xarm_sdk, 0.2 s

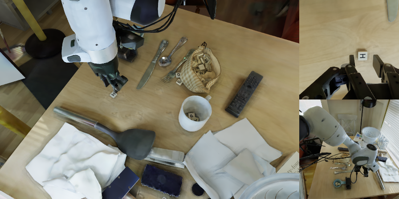R 617 -124 47, -1 -1 -100, 60 80 -2, 36. Camera 961 -1 596, -47 0 -88, 0 100 0
arm.set_servo_cartesian([617.5, -123.5, 46.8, -179.1, -0.2, 143.1])
arm.set_gripper_position(346)

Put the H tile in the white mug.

arm.set_servo_cartesian([623.0, -124.6, 23.5, -179.7, -0.1, 143.2])
arm.set_gripper_position(339)
